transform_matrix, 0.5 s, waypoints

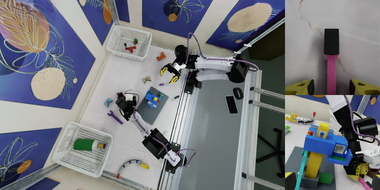R 229 -182 204, 32 94 -6, 91 -30 29, 70. L 447 -28 13, 22 -68 -70, -95 -32 2, 34. Camera 293 115 847, 8 -22 -97, -95 -31 -1
right matrix: -0.253 0.911 0.325 0.229 0.147 -0.296 0.944 -0.182 0.956 0.287 -0.059 0.204; gripper: 0.070
left matrix: 0.243 -0.946 0.215 0.447 -0.659 -0.323 -0.679 -0.028 0.712 0.023 -0.702 0.013; gripper: 0.034

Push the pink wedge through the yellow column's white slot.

right matrix: -0.252 0.911 0.325 0.229 0.147 -0.296 0.944 -0.182 0.956 0.286 -0.059 0.204; gripper: 0.071
left matrix: 0.235 -0.943 0.235 0.451 -0.669 -0.332 -0.665 -0.034 0.706 -0.001 -0.709 0.015
